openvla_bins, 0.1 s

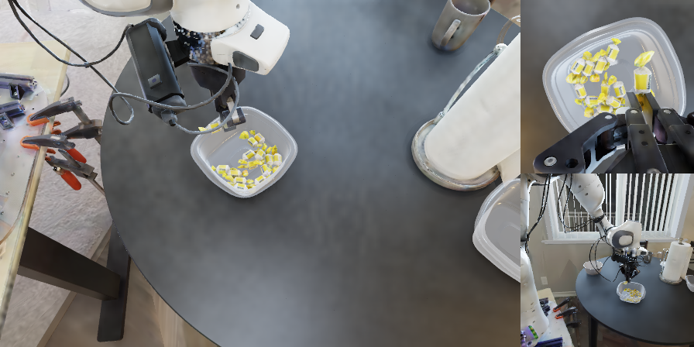R -54 -88 564, 1 45 89, -35 -83 43, 11. Camera 587, 1 -46 -89

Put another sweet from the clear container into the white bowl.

128 129 129 128 128 128 1
